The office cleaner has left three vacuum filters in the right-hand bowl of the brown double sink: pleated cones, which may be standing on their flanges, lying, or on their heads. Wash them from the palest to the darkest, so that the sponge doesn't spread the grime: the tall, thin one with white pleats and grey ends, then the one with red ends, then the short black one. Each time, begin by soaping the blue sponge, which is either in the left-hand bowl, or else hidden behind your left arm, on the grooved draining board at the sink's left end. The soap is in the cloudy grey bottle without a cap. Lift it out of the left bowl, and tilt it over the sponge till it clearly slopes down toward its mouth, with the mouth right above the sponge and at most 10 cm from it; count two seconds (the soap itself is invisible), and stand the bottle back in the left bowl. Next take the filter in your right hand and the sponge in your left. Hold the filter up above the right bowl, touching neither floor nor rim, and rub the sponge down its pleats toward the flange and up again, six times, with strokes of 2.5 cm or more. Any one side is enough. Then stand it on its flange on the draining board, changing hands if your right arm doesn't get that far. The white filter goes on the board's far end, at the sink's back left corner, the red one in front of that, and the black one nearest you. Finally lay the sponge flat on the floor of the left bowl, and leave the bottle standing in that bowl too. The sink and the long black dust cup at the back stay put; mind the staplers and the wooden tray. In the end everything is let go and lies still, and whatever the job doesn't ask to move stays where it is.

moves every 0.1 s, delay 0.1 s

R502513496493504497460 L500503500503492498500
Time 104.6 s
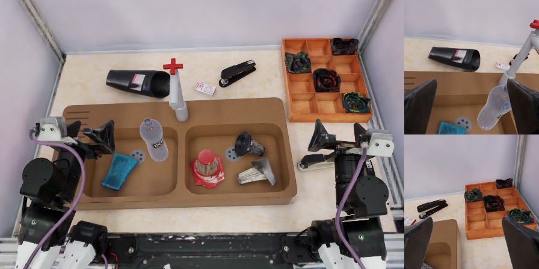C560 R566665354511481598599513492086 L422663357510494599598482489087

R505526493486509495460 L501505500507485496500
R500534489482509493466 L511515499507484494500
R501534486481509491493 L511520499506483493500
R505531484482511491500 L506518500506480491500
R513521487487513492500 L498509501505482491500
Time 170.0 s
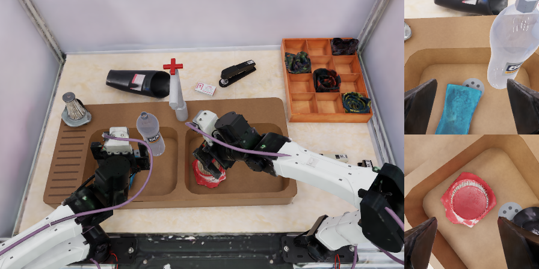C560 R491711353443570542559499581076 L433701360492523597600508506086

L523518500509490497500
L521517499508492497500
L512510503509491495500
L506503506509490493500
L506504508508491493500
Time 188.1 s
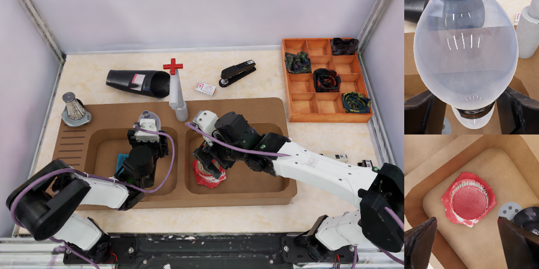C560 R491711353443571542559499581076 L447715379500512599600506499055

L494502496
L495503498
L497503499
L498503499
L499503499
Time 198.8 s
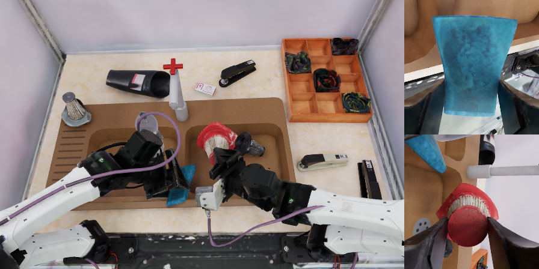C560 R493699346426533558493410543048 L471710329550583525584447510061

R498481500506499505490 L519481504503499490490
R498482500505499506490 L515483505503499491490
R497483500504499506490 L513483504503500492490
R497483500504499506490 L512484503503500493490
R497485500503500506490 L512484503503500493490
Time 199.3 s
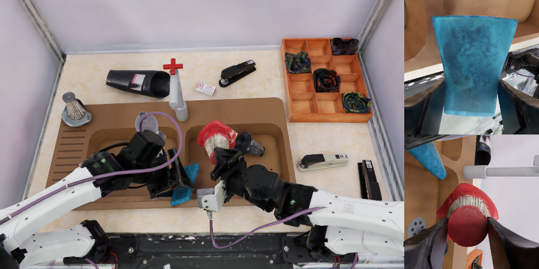C560 R493697346425530558493408539048 L473709329552582525582444511061

R498489499502500504490 L511484503503500493490
R498495499 L510485503503500494490
L508486502502500495490
L506488502502500496490
R501501502 L504489502502500497490
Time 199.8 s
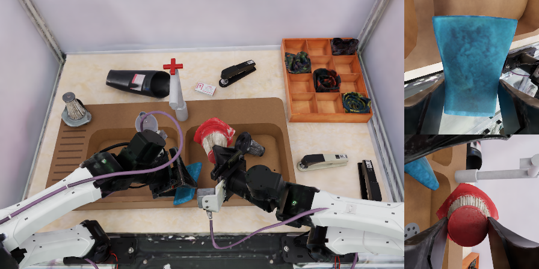C560 R492694346423525558497407536048 L475707330555579526580441511061

R501501501 L503491502502500498490
L502493502
L500497501
hold
L498502500
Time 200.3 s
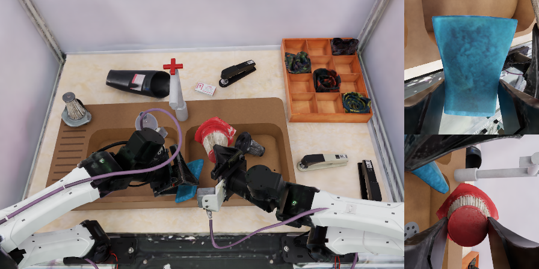C560 R492694346423525559497407536048 L476704330557577527578439509061

L498503500
L498503500
L498502500
L498502500
L499502500
L499502500
L499502500
L509494503496500499490
L518485507493500498490
L521480500494502497490
L519479489497503496490
L508491494499504497490
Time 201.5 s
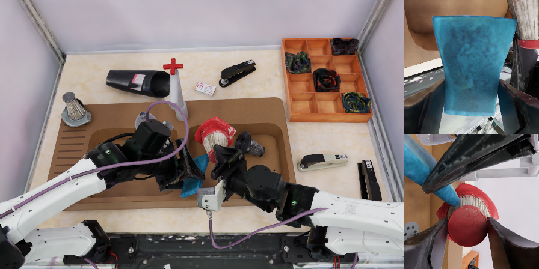C560 R493694346424525559497407536048 L481701332558578525578438511061

L505495505502505495490
L498505523501502496490
L495513533501501498490
L496515532
L499512515500499501490
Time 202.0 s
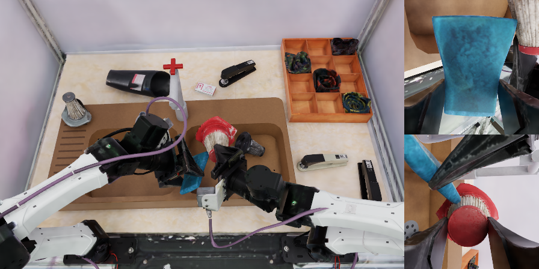C560 R493694346424525560497407536048 L480702336559578523577438512061

L501507498499499501490
L506494478
L509485465
L511480465501502498490
L509478475503504495490
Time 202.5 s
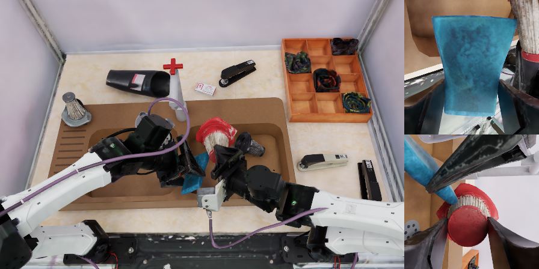C560 R493694346424526560496407536048 L481702333558579522578439512061

L502492505503502496490
L499503525504501496490
L499504525503502496490
L498511530503499498490
L497516528502498500490
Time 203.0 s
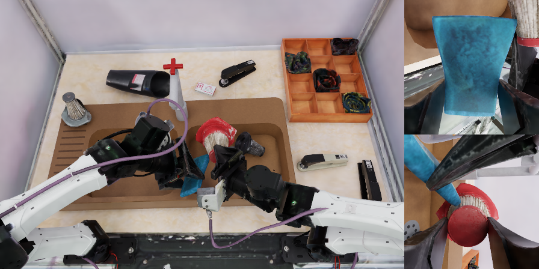C560 R493694346424526560497407536048 L480701333560578521577438511061

L499512514500496501490
L500507500499495502490
L507493479501498501490
L511483466502500499490
L510481473503503497490
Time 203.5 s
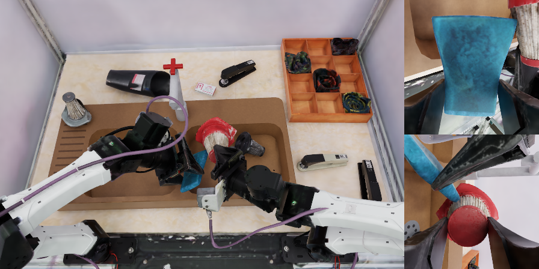C560 R493694346424526559496407536048 L481702333557579522579439512061

L508483489504504494490
L501497515503501495490
L498507530503501496490
L497510534503501497490
L497515531502498499490
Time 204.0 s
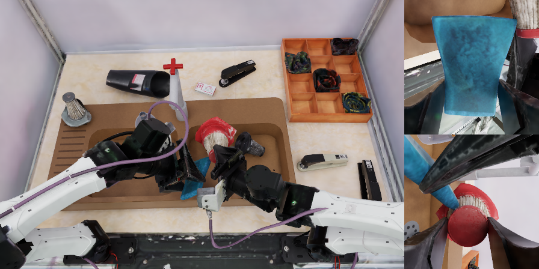C560 R493694346424526560497407536048 L481700332560577520577437511061

L497516522501497501490
L502506500500497501490
L504498485500497502490
L509489473501499500490
L511480466502502498490
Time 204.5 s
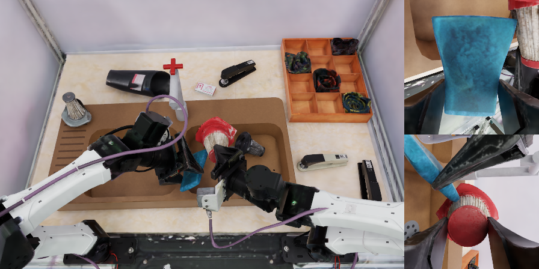C560 R493694346424526560497407536048 L480703336558579522578439513061

L508484484503503496490
L504491504504503495490
L498504524502500497490
L495513534502498498490
L495517536502497499490
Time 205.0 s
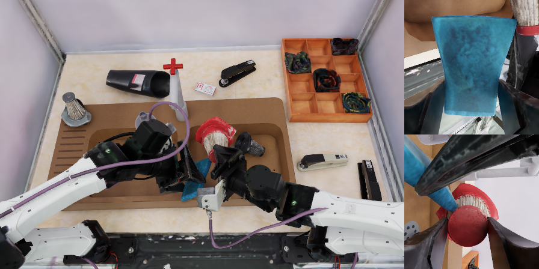C560 R493694346424526559497407536048 L481700331560578520578438510061

L498513524
L502508510502502499490
L505499490501501500490
L507493476500499501490
L507492475
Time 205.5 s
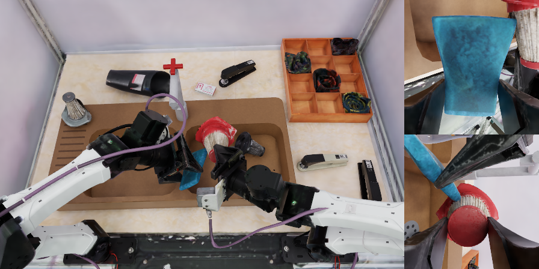C560 R493694346424526560497407536048 L479703337558578523578439513061

L508486474501501498490
L508483482502501496490
L504492501503502496490
L502499517504503495490
L496509531502501497490
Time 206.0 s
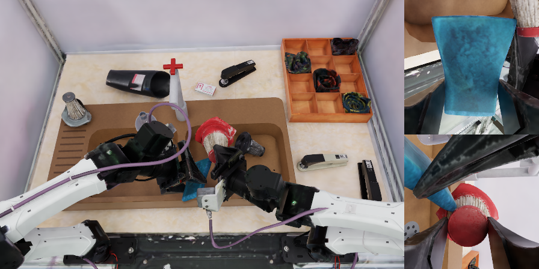C560 R493694346424526559497407536048 L482700330559578521578438510061

L493518539501499499490
L496515525501496501490
L500509503500497502490
L507493477501500500490
L511483464
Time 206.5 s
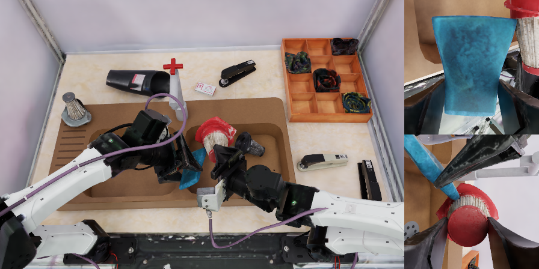C560 R493694346424526559497407536048 L479704338557579523578439514061

L511480469502503497490
L509481481503504495490
L502495510503501496490
L498505527503501496490
L497507530503501496490
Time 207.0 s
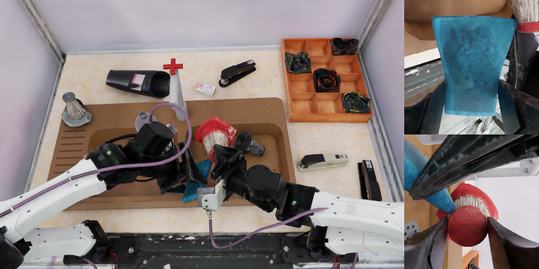C560 R493694346424525560497407536048 L482700330560578520578438510061

L496513531502498499490
L497517525501498501490
L500510507500497501490
L502503492499496502490
L508490474501499500490
